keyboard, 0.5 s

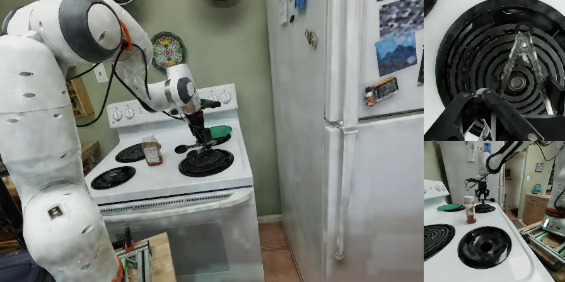R -93 384 886, 13 99 9, 54 0 -84, 59. Camera 466, -6 38 92, 99 16 0

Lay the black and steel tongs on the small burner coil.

> d5 f12 e1 x40
